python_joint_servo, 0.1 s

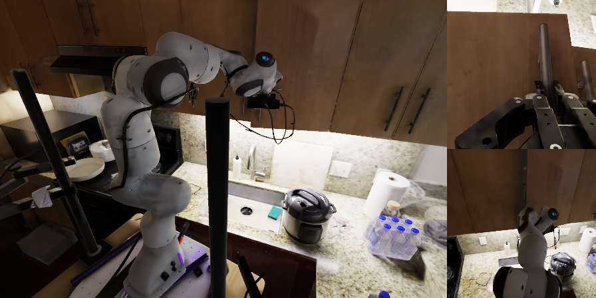R joints 15 -8 -27 -117 39 146 -59, 662 -97 875, 69 25 -68, -35 94 -1, 14. Camera -332 -444 1182, 77 43 -48, 49 -87 0
arm.servo_j([0.256, -0.133, -0.475, -2.048, 0.688, 2.543, -1.024])
arm.gripper.move(0.014)

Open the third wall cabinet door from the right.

arm.servo_j([0.214, -0.281, -0.525, -2.169, 0.674, 2.475, -1.132])
arm.gripper.move(0.000)
